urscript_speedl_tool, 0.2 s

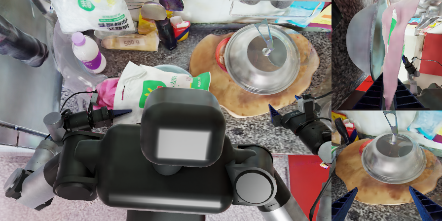R 432 972 234, -26 56 79, 95 0 31, 103. L -144 1063 216, 94 12 32, 8 -99 15, 16. Camera 1203, 0 98 20, 100 0 0

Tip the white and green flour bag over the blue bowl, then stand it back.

speedl(in_tool([0.000, 0.000, 0.000, 0.00, 0.00, 0.00]), a=5) # right
rq_move(0) # right
speedl(in_tool([0.005, -0.038, 0.008, 0.10, 0.00, 0.03]), a=5) # left
rq_move(255) # left
